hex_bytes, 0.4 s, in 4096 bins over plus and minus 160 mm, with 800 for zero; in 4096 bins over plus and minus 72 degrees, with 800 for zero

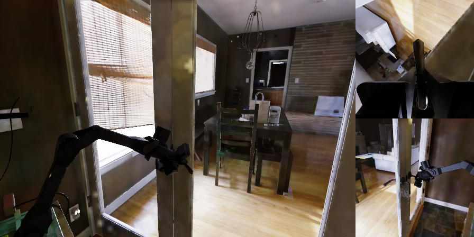R 32 385 759, 74 53 42, -67 65 36, 11. Camera 546, 0 22 98, 100 0 0

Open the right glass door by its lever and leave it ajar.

7C96CB7ACA9A80D562FFF
